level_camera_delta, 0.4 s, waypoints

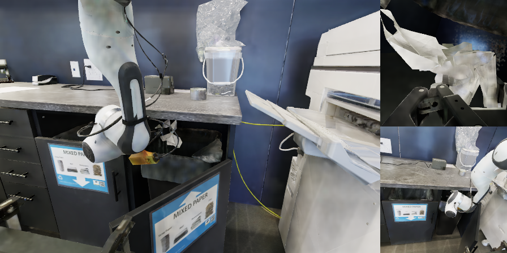R -105 278 783, 56 8 83, -80 33 51, 52. Camera 162, 1 31 95, 100 -2 0

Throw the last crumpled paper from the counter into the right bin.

R498503531502493494460
